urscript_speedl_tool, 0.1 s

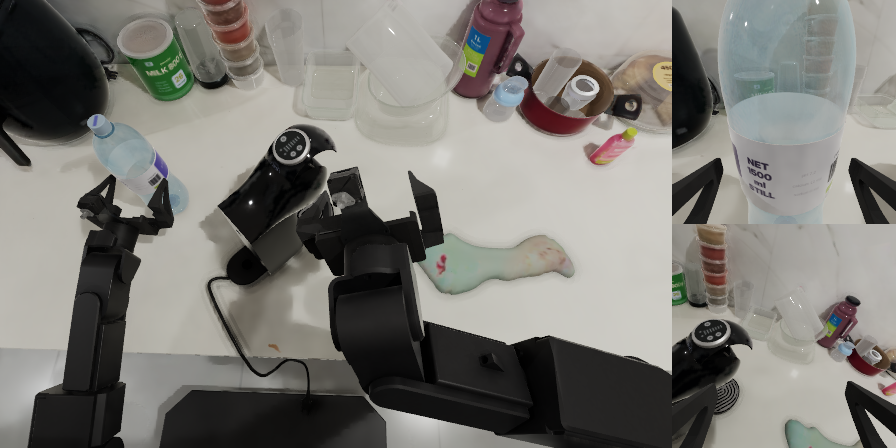R 28 399 211, 0 34 94, 96 -27 10, 99. L -387 621 351, 9 0 100, 100 0 -9, 99. Camera 761, -2 92 39, 100 2 0

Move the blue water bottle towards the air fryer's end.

speedl(in_tool([0.000, 0.000, 0.000, 0.00, 0.00, 0.00]), a=5) # right
rq_move(2) # right
speedl(in_tool([0.009, -0.001, 0.055, 0.00, 0.05, 0.00]), a=5) # left
rq_move(2) # left
